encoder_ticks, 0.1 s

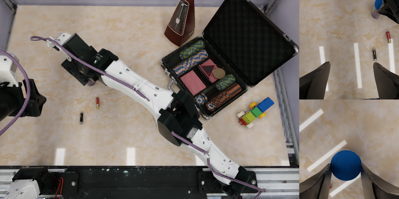R joints 53 147 140 -41 1 -1, 382 195 86, 41 53 -74, 79 -61 0, 47. L joints 1 50 56 -49 5 5, 242 302 216, 73 -6 -68, -9 -100 0, 69. Camera 45 -30 779, 31 -1 -95, -1 -100 1
2648,3725,3638,1581,2057,2035,47,2061,2615,2682,1488,2104,2100,69

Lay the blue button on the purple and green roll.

2648,3721,3634,1576,2056,2034,3,2061,2615,2682,1488,2104,2100,70
